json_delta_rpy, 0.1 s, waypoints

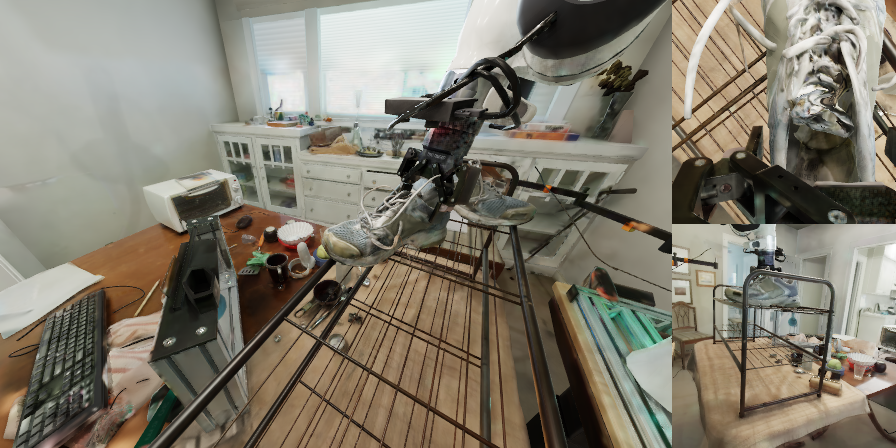R 489 71 379, 16 19 -97, 79 -61 1, 89. Camera 431 458 567, 45 -73 -51, -85 -52 0

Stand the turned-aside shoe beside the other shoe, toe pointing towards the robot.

{"arm": {"position": {"x": 3.5, "y": 7.9, "z": -5.1}, "rotation": {"roll": 0.5, "pitch": 0.3, "yaw": 0.5}, "grip": 0.55}}
